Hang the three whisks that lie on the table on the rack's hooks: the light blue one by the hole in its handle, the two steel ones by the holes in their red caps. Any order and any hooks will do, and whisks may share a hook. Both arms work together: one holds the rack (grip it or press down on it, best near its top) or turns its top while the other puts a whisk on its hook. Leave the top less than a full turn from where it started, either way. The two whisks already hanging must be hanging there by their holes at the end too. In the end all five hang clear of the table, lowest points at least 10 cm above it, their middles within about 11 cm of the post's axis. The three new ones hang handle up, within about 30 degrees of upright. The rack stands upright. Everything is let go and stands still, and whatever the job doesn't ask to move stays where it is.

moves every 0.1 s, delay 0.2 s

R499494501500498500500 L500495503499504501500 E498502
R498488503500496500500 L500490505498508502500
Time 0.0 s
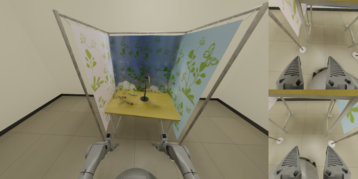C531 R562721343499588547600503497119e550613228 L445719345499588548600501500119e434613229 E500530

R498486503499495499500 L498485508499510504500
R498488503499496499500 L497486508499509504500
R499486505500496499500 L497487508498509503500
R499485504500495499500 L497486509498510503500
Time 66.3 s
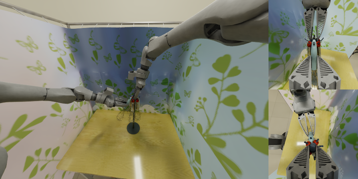C530 R501592376476597500492498600025e571490310 L486606372584547526527505404023e390513288 E500530

L502502502501500497490
L502504501501500497490
L501504500501500497490
L501504500500500497490
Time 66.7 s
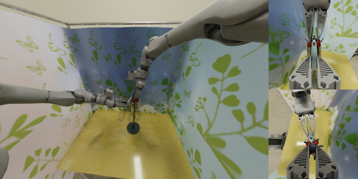C530 R501592376476597500492498600025e571490310 L486606372586543527527504404023e391515290 E500530

L501504501500500497490
L501504500501501497490
L501505500501500497490
L501505500500500497490
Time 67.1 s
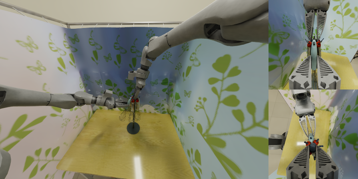C530 R501592376476597500492498600025e571490310 L487606372588538527527504404023e392518292 E500530

L501504500
L500503500
hold
hold
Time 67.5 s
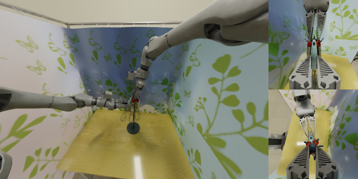C530 R501592376476597500492498600025e571490310 L488607372590535527528504404023e392520293 E500530

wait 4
L500500500500500500514
L500500500500500500513
L500500500500500500510
hold
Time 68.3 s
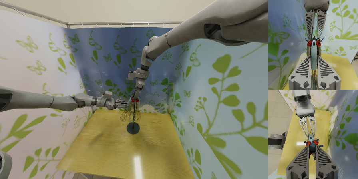C530 R501592376476597500492498600025e571490310 L488608372590535527527504404029e392521293 E500530

hold
hold
L495498498
L490496497500500501500
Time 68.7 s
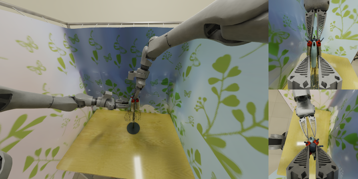C530 R501592376476597500492498600025e571490310 L488608372590535527527504404034e392520293 E500530

L487495496499500506500
L487495496497500510500
R500500501500501500514 L488491498497500512500
R500500501500501500511 L489491498497500513500
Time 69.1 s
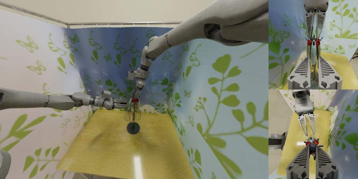C530 R501592376476597500492498600025e571490310 L484607371588540527527504404034e390517290 E500530

R499501500500501500507 L493492499498500509500
R500496500 L495494500499500508500
R501492500 L494498498498500508500
R501491500 L494496499498500508500
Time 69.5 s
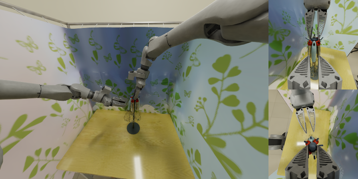C530 R501592376476597500493498600035e571489310 L480604370581553525527503404034e389508285 E500530

R501491501 L494497499498500508500e505482498
R501493501 L496499498499500505500
R501494501 L499498500
R500493501
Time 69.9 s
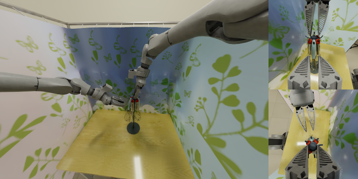C530 R501589376476597500493498600035e571488309 L478603369575562523527503404034e390503283 E500530

R500493501
R500493501 L499502500
R500494500
R500494501
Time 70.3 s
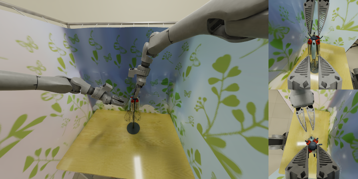C530 R501587376476597500494498600035e571487309 L478603369575562523527504404034e390502283 E500530

R500495501
R500496501
R500496501
R500496501
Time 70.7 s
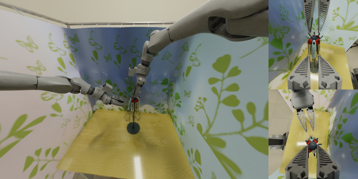C530 R501585376476597500494498600035e571487309 L478603369575562523527504404034e390502283 E500530

R500496501
R500496500
R500496501
R500497501
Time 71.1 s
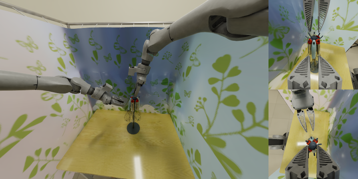C530 R501584376476597500494498600035e571486308 L478603369575562523527504404034e390502283 E500530

R500497501
R500497501
R500496501
R500496501
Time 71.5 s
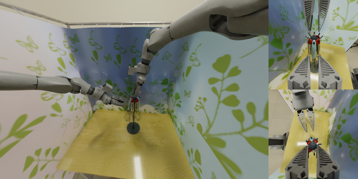C530 R501583376476597500494499600035e571486308 L478603369575562523527504404034e390502283 E500530

R500496501
R500497501
hold
hold
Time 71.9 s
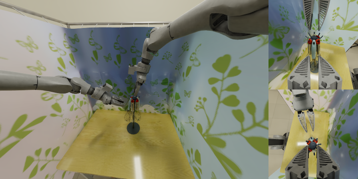C530 R501582376475597500494499600035e571486308 L478603369575562523527504404034e390502283 E500530

hold
hold
hold
hold
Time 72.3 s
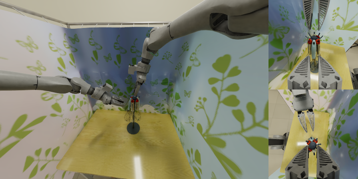C530 R501582376476597500494498600035e571486308 L478603369575562523527504404034e390502283 E500530

hold
hold
hold
hold
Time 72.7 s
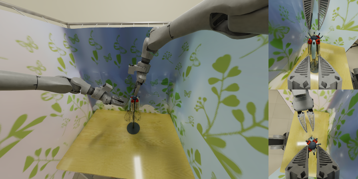C530 R501582376476597500494498600035e571486308 L478603369575562523527504404034e390502283 E500530

hold
hold
hold
hold
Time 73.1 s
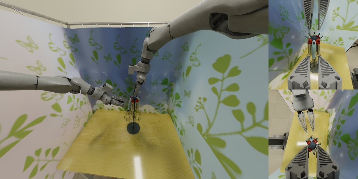C530 R501582376476597500494498600035e571486308 L478603369575562523527504404034e390502283 E500530

done
